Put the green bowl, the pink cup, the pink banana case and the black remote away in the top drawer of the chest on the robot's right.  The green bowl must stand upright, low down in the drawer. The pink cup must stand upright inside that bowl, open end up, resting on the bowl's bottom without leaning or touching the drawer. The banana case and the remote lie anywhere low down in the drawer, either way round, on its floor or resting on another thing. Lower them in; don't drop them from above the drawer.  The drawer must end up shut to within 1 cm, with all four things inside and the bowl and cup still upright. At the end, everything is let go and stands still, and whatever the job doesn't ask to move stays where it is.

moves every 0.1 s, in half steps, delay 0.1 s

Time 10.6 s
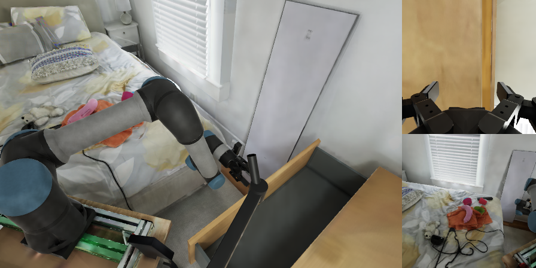C542 R554689387565522427509403478085

R352410641560472504500
R334414646565472507500
R320422650569476513500
R312430652572480518500
R307438654573486522500
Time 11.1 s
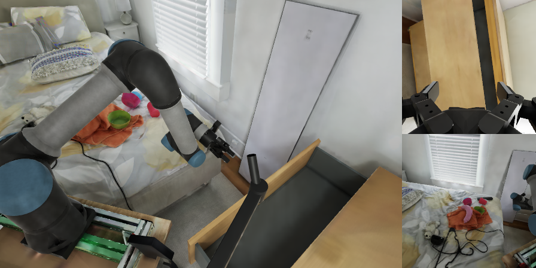C542 R533677408573543447516414452085

R304444656572490526500
R300448654568496531500
R300452654565500534500
R296456649561506540500
R292458646558510543500
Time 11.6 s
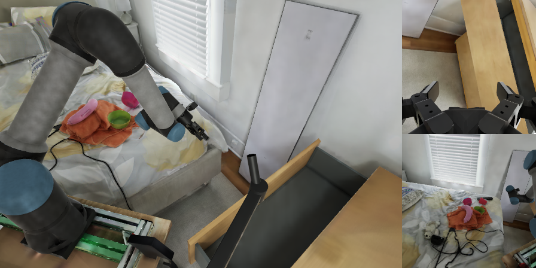C542 R504670431567568471529440426085

R289462643552516547500
R287466642547518550500
R285470642542524553500
R287472644538528553500
R288474647531532556500
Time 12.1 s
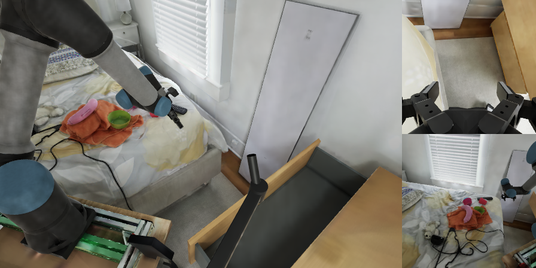C542 R473666453546588488534470411085

R291474650526536558500
R291472650520538558500
R293470650515542559500
R291464645509544559500
R287462638503546559500
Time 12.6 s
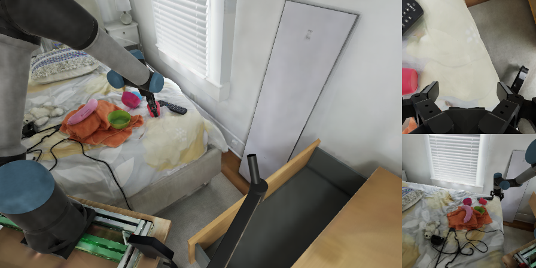C542 R442663475517598495522491403085

R283462628495546557500
R279462621491546556500
R296484605490540547500
R315504592488534538500
R359528570490522526500
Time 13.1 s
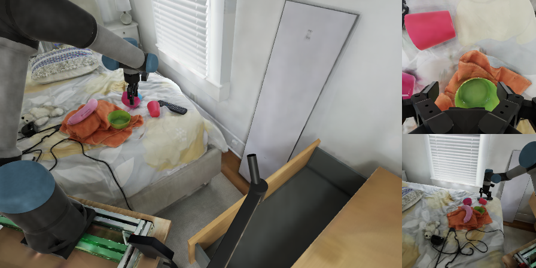C542 R410658494486599494500494400085

R396546554493514517500
R435540535495506509500
R460530521
R479518513
R488510507
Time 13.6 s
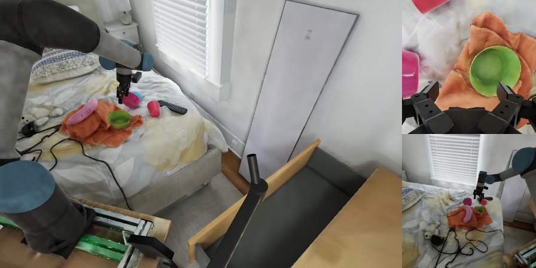C542 R395663501477597491494490401085

R494506505
R495504503
hold
hold
hold
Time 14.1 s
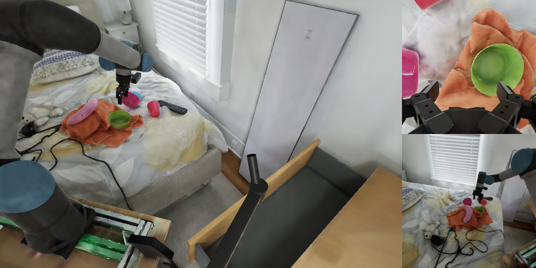C542 R394664502476597491494489401085

hold
hold
R497522495492500498460
R495544490484498497460
R490570486480496496460
R487588481478496495490
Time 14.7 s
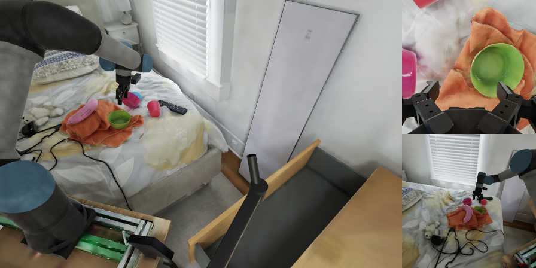C542 R394666502477597489494487401077

R485590481484496497470
R484588483490498497483
R488564486494498498495
R492544491498500499495
R495526494
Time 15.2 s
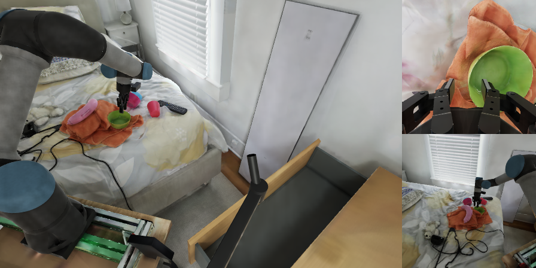C542 R391678499479596481495480402040

R499514496
R499508496
R501504496
R501502496
hold
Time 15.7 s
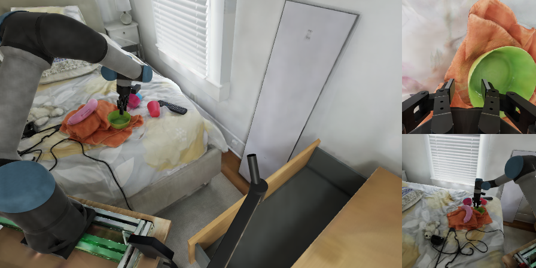C542 R391680499479596481495479402040

hold
hold
hold
R501498502500500500460
R501498502500500500460
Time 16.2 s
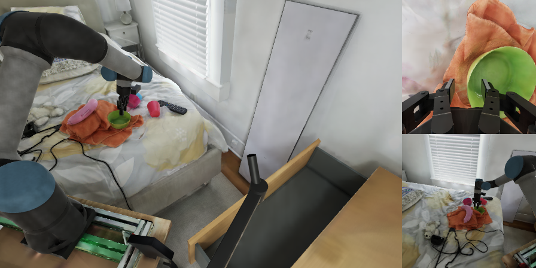C542 R391681498478596481495479402040

R501498502500500500460
hold
R499498502500500500475
R499498502500500500489
R502480501
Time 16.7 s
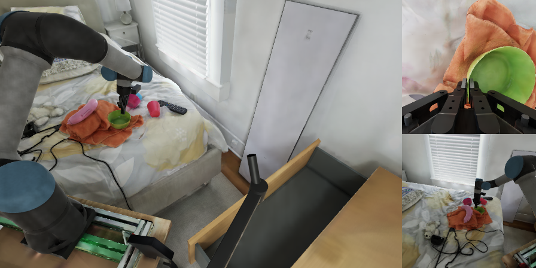C542 R391680499478596481495479402003

R502462499
R510426495
R517394491
R526376485
R532366478
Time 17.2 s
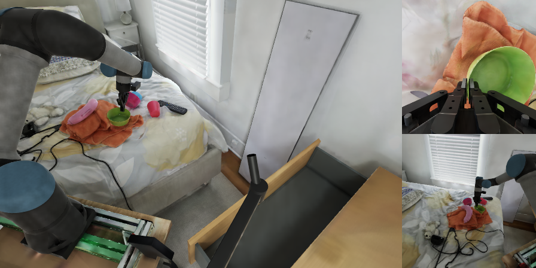C542 R392674498478596480495479402003

R530380476
R528396477
R520426483
R512452487
R507472492
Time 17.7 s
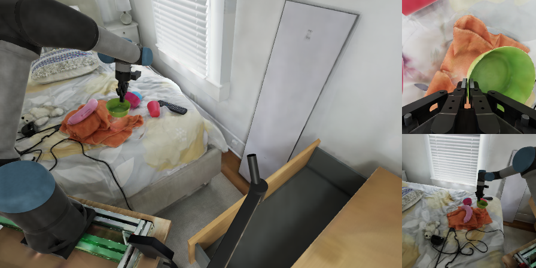C542 R396658495478596480495479402003

R504484495
R503488497
R501492498
R501492498
R500496500
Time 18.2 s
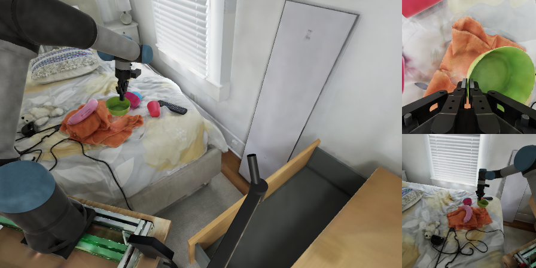C542 R397656495478596480495479402003

hold
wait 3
R515502484501502498497
R531502466499504498497
R562504435499508498497
R588506410499512498497
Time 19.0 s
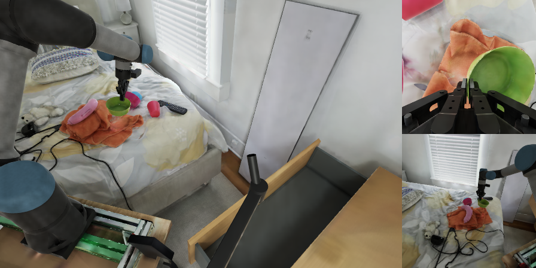C542 R398655493479596481494479402003

R616508379499518498497
R639508354499522498497
R654508338497524495497
R661510328497526495497
R665510322497526495497
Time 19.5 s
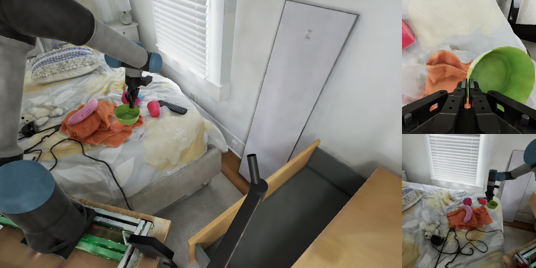C542 R416656475478596482485478404003

R668510319497526495497
R669510317497526495497
R669510317497526495497
R669510317497526495497
R669510317497526495497
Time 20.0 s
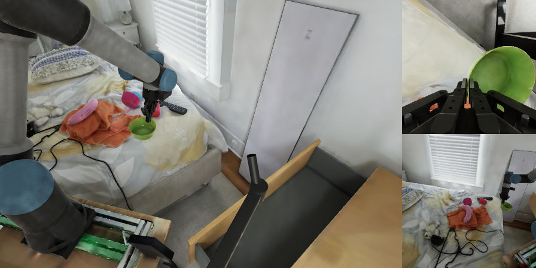C542 R442658448479596483472477407003

R669510317497526495497
R669510317497526495497
R669512317497526495497
R669512317497526495497
R669512317497526495497
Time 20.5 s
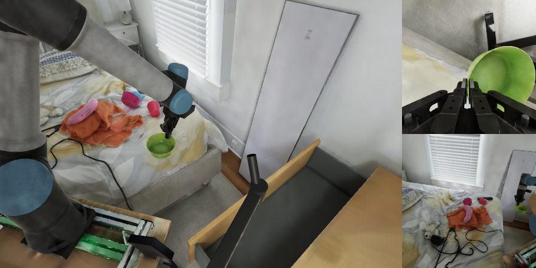C542 R468659421479597485459477412003

R669510317497526495497
R669510317497526495497
R669510317497528497497
R669512317497528497497
R671514318497528497497
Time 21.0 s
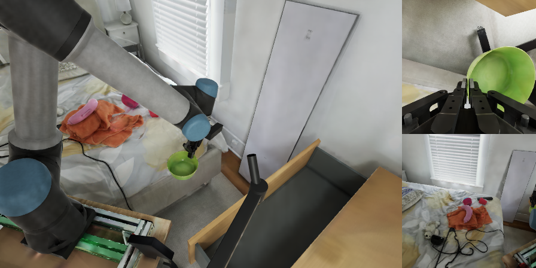C542 R493660393479597486446477419003

R671514316497526497497
R671516316497526495497
R671516316497526495497
R671516316497526495497
R671516318497526497497
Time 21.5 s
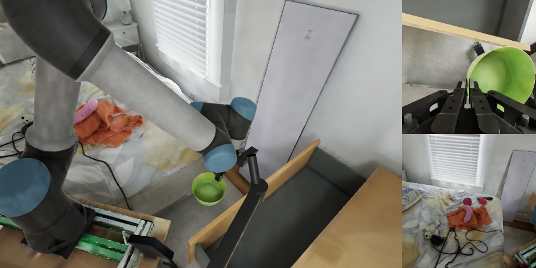C542 R519662366480597488435477428003

R669516317497526497497
R656516332497524497497
R643516345499522498497
R616514372499518498497
R594514397498514499497
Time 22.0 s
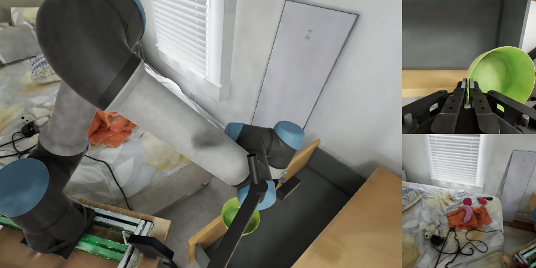C542 R544663341481597489426478437003

R563512431500510500497
R538510457500506500497
R520510477
R509508490
R504508495
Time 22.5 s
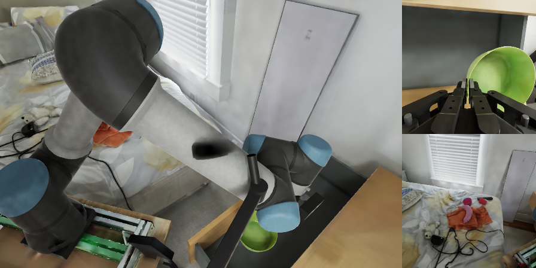C542 R553663330481598489422479441003

R502508499
R500508500
R500506500
R499504502
hold
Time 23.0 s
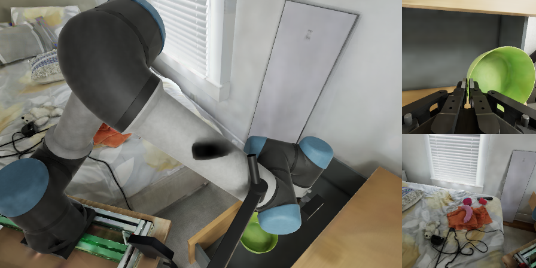C542 R553664330481598490422478441003

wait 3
R500518500498500501497
R499538502496500501497
R499578502493500502497
R501610502491500501497
R499646504493500502497
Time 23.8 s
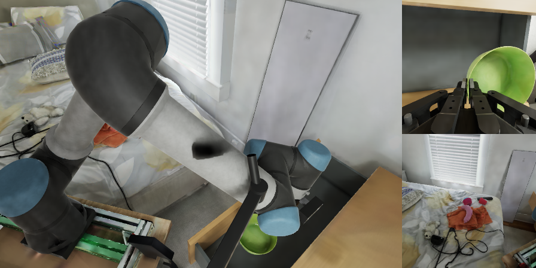C542 R553669330480597488422477441003

R499674504495500503497
R498684506
R498688506
R499668504
R499648504
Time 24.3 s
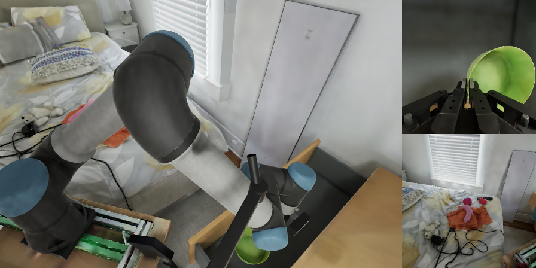C542 R553694331479597486423475442003

R499618504
R499594502
R499576502
R499566502
R501560502
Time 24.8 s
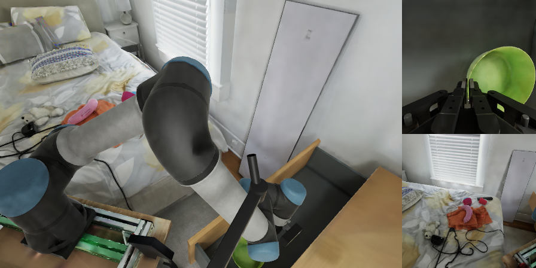C542 R553711331479597486423475442003

R501558502
R501544502
R499530502
R499516502
R500508500
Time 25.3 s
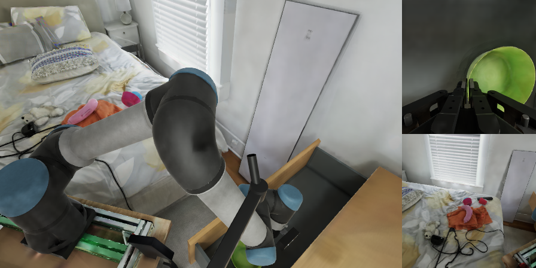C542 R553719331479597486423475442003

R500504500
hold
hold
R500500500498500499540
R500500500498500499540
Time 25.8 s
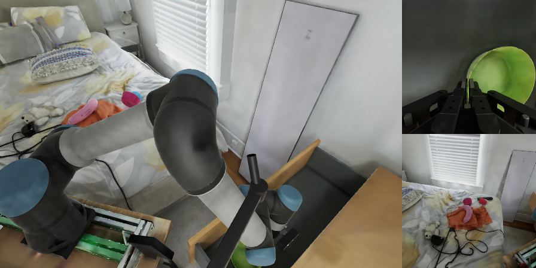C542 R553719331479597486423475442003

R500476500498500499540
R500454500500500500540
R499410498500500500540
R501372496500500500540
R499326496500500500540
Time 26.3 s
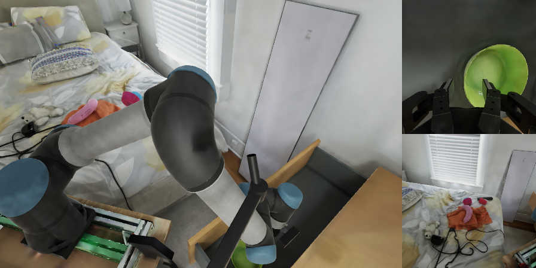C542 R553715331479597485423474442043

R499294496501500498540
R490272505501500498529
R482260518501500498515
R458272550
R438286581500498500500
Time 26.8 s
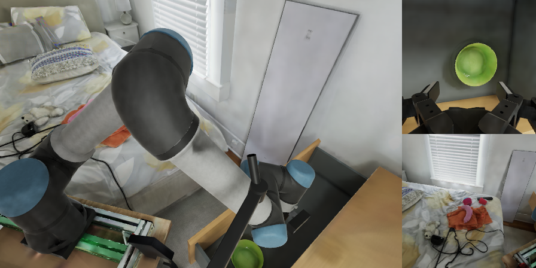C542 R553686332479597485423474442084

R418328611500468506500
R403364632501440511500
R390406655500418515500
R379438672500404515500
R371460684500404515500
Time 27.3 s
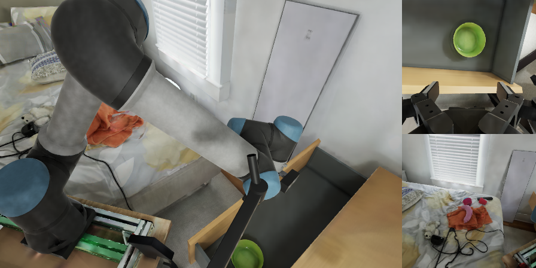C542 R541663349479596481436472428085

R364474693500406515500
R360482698500410515500
R360486700500412515500
R360488700500414515500
R360490700500414515500
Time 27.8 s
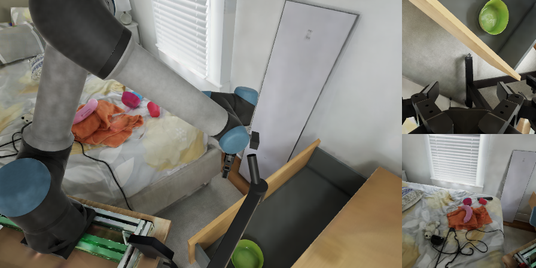C542 R521659378483594471480468407085

R360490700500414515500
R359490702500414513500
R359488702498414514500
R359488702498416514500
R359490702493416515500
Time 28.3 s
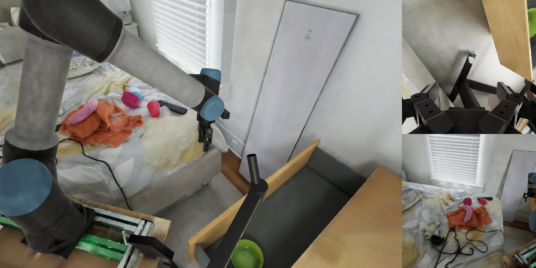C542 R501658408491593465524468408085

R359492702492416514500
R359494702492416514500
R359494702490416514500
R359496702489416515500
R359496702487416515500
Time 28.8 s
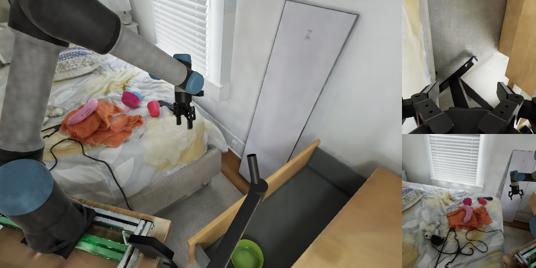C542 R480657439501591460563468429085

R361496702487416515500
R361496702487416515500
R361496702487414515500
R361496702487412515500
R366498693487404517500
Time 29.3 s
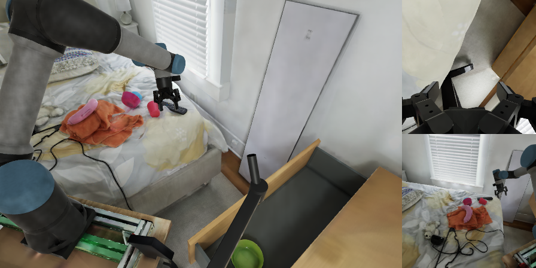C542 R460657470513589457589470465085

R373500685484396518500
R374508679487410517500
R377514678488426513500
R386532662493450508500
R397550646496470505500
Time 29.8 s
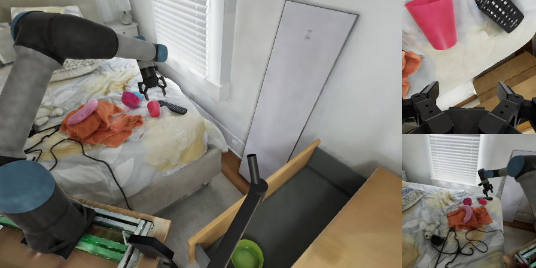C542 R441658499526588460597477512085

R418560611497484503500
R439566584498492501500
R460550550
R477534528
R488520513
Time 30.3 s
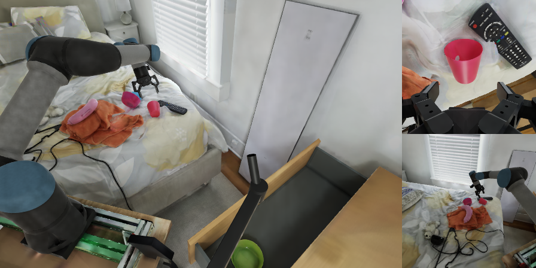C542 R429665515528588462595479522085

R494510506
R498506501
hold
hold
hold
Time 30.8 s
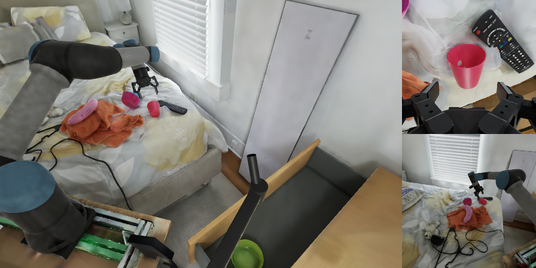C542 R428667516529588461595479522085

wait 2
R504516493496498501500
R507532485490498499500
R512554483488496498500
R517570484487496496500
R520580489490496497500
R523584494494498498500
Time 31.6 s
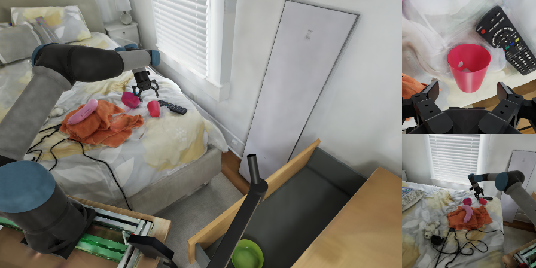C542 R429673515529586458595480524085

R521580498
R520574502
R516554503
R512536502
R508520502
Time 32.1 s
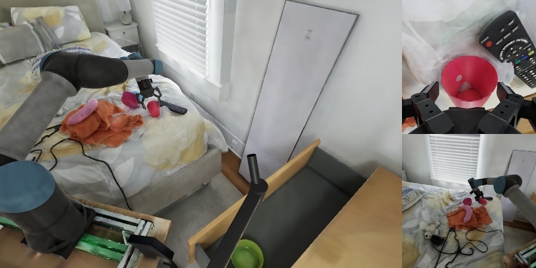C542 R431684514530585456595480525085

R506510502
R504504501
R504502501
R504500501
hold
hold
